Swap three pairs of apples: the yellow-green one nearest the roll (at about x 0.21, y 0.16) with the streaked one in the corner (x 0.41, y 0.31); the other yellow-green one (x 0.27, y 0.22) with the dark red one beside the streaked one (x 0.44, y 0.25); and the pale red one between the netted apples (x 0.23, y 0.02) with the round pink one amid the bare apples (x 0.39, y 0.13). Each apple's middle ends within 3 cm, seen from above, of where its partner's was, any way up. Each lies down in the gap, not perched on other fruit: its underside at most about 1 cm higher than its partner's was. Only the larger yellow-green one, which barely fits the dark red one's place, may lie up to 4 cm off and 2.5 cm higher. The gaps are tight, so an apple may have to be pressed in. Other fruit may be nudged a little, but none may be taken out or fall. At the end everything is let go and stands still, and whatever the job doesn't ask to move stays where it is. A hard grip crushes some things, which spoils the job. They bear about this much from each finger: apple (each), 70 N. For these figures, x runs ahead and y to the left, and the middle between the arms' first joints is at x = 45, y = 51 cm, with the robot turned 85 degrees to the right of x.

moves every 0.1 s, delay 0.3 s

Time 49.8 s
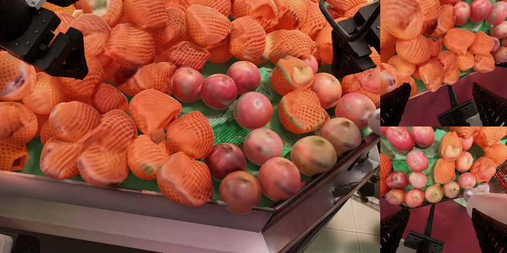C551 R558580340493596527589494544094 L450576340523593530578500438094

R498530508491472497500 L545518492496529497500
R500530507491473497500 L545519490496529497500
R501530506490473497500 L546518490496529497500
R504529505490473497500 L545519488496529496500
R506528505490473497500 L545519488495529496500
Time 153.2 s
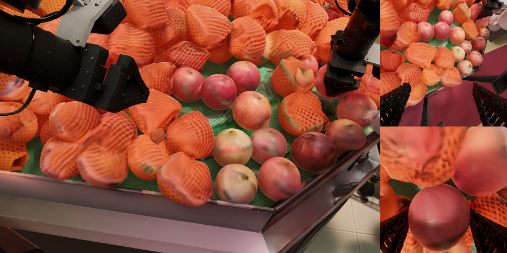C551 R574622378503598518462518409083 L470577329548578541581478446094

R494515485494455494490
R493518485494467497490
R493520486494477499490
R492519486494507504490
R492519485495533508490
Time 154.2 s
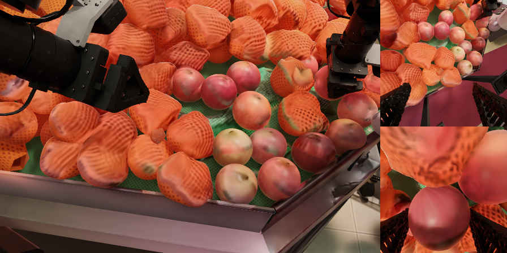C551 R574624379503598521469521407083 L470577329548578541581478446094

R495520483492461495490
R495520484492454494490
R495519486492455495490
R495519488493469497490
R495519490494479499490
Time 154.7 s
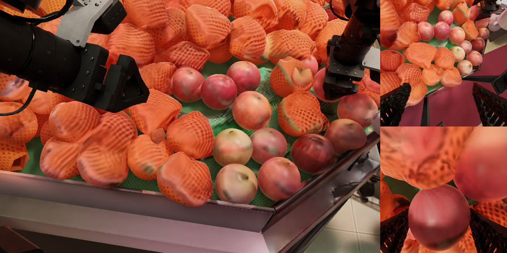C551 R574625378503598519482520404083 L470577329548578541581478446094

R496516490495503502490
R497511490496523505490
R497510491497523505490
R497509491497517504490
R497508491497509503490
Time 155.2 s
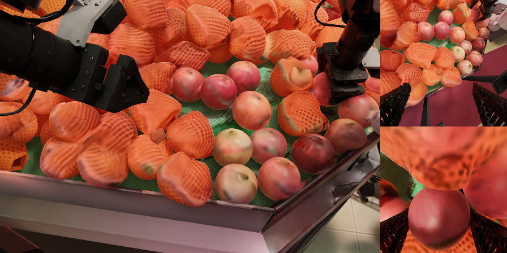C551 R573628377502599517498517401083 L470577329548578541581478446094

R497508491497505502490
R497507491497503502490
R497507492497502501490
R497506492497501501490
R498504493497501501490
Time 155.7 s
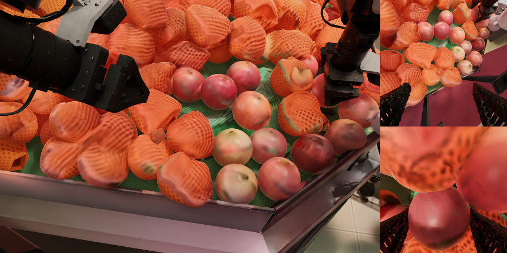C551 R573629377502599517484517403083 L470577329548578541581478446094

R498503493
R499502494
R499502494
R499501494
R499501494
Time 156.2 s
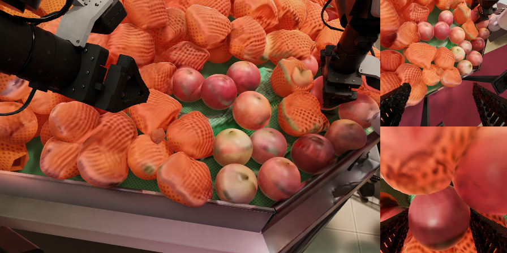C551 R573630376501599516482516403083 L470577329548578541581478446094

R499501495
R499501495
R499501495
R499501495
R499501495
R500501495
R499501495
R500501496
R500501496
R500501496
R500500497
R501500497
R501500497
R501500498
R501500498
R501500498
R500500498
R500500498
R500500498
R500500498
R500500498
R500500498499503500490
R500500498499507501490
R500502501499515502490
R500503504499522503490
R500505507500519503490
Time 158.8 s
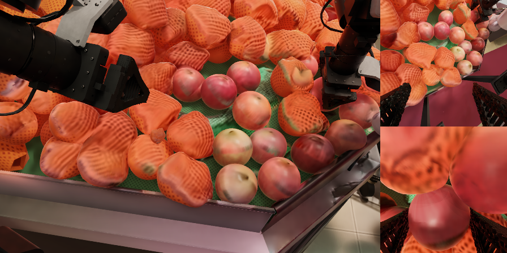C551 R572630375501599515480515403083 L470577329548578541581478446094

R500506510500514502490
R500505510501508501490
R500504510501490498490
R500504509502472496490
R500505511502465495490
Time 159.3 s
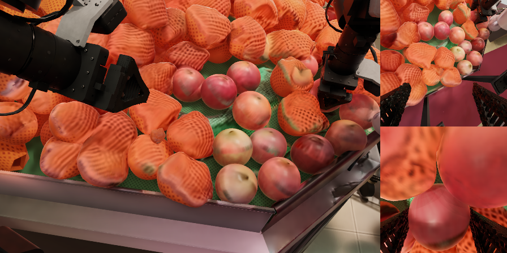C551 R572630375501599513466512407083 L470577329548578541581478446094

R500506514502464495490
R501507517503474496490
R501508519504483497490
R502508519505501499490
R502508519506516501490
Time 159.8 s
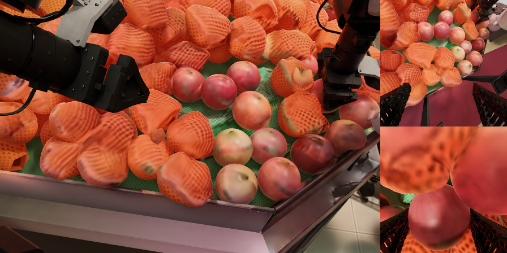C551 R572630375500600510494510401083 L470577329548578541581478446094

R502508519506516501490
R502508519506513500490
R501508520506507500490
R501508520506505499490
R501508520506503499490
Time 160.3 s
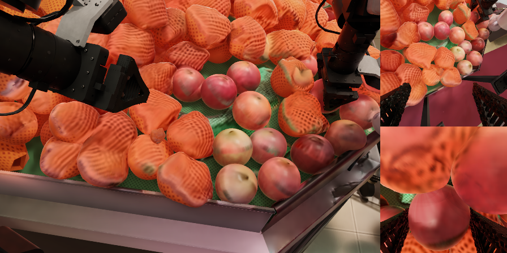C551 R572630375500600509487509401083 L470577329548578541581478446094

R501508520507503499490
R501508520507502499490
R501508520507501499490
R502508520507501499490
R502508520507501499490
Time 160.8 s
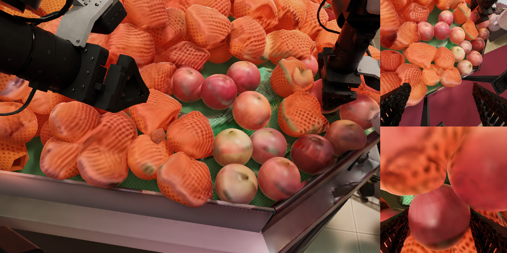C551 R572631375500600508483508402083 L470577329548578541581478446094

R501508519507500499490
R501507520507500499490
R501508519507500499490
R501508519507500499490
R501507520507500499490
R500500500500500500490
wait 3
R501500503501504500490
R502501506502509501490
R503501508503513501490
R504501510504515501490
R504501513505517501490
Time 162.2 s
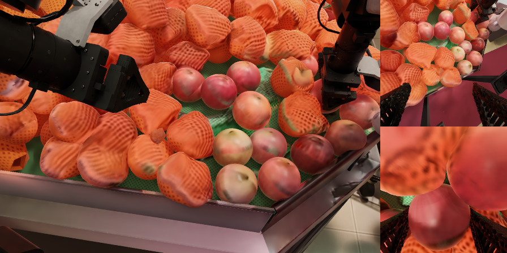C551 R572631375500600508479508403083 L470577329548578541581478446094

R505501515506517501490
R505501515506518501490
R504501515507518501490
R504501515507514501490
R504501514507509501490
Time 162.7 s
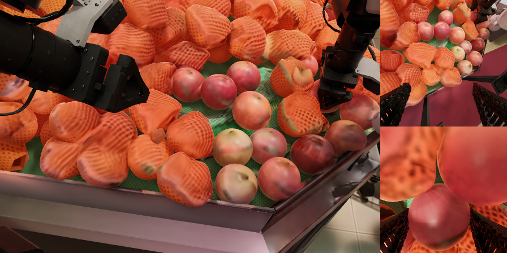C551 R572631375501600508464508407083 L470577329548578541581478446094

R503501514507506501490
R503501513506504501490
R503501513506504501490
R503501513506504501490
R502501513506503501490
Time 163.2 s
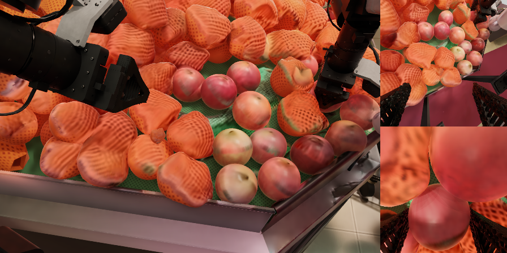C551 R572631375502600509456508410083 L470577329548578541581478446094

R502501513506502500490
R502501513506501500490
R502501512506501500490
R502501512506500500490
R502501512506500500490
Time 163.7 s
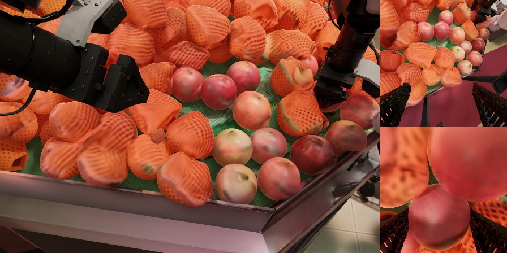C551 R572631376502600509454508412083 L470577329548578541581478446094

R502501511505500500490
R502501511505500500490
R502501511505500500490
R502501512506500500490
R502501512506500500490
R501501509506500500490
R501501505505500500490
R501501505505500500514
R501501507505499500511
R501501506504499500509
R496498505503497500500
